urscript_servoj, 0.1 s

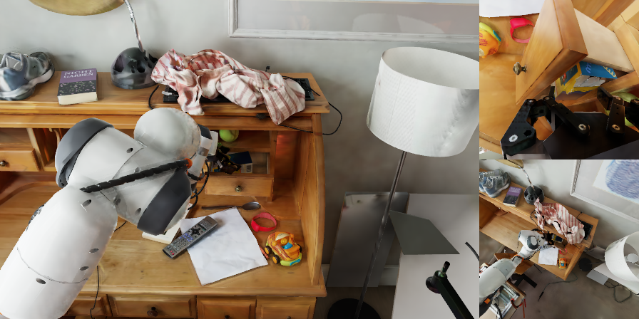R joints -54 39 45 -100 -104 141 117, 753 -259 236, 56 -55 -62, 80 56 21, 76. Camera -282 -397 983, 81 9 -58, 12 -99 1
servoj([-0.9342, 0.6868, 0.7833, -1.7382, -1.8218, 2.4619, 2.0491])
rq_move(34)

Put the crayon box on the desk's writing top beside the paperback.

servoj([-0.9156, 0.7047, 0.7822, -1.7205, -1.7757, 2.4247, 1.9913])
